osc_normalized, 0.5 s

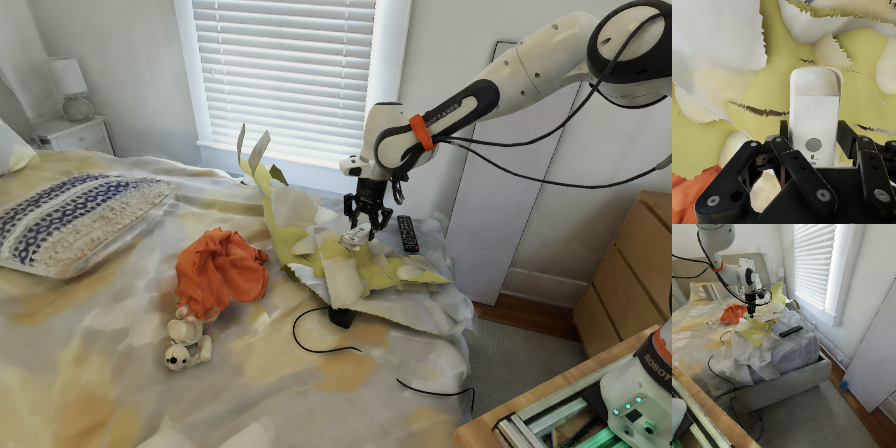R 618 242 154, -6 13 -99, -86 -51 -2, 55. Camera -68 646 712, 75 -35 -56, -40 -91 4

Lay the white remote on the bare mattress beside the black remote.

[0.068, -0.369, 0.005, 0.005, 0.000, 0.181, 0.66]
